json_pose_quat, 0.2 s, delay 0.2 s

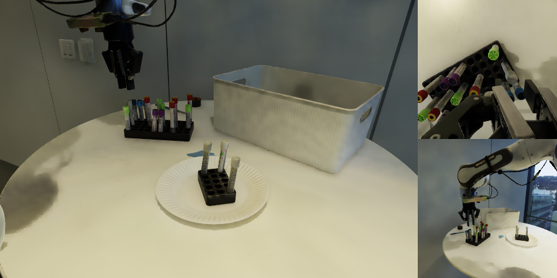R 556 141 138, -5 -9 -99, 22 97 -10, 30. Camera -57 -355 346, 83 34 -44, 39 -92 3
{"arm": {"position": [0.556, 0.141, 0.138], "rotation": [0.019, -0.110, -0.993, 0.048], "gripper": 0.030}}

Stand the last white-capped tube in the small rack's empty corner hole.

{"arm": {"position": [0.561, 0.143, 0.118], "rotation": [0.030, -0.109, -0.991, 0.064]}}
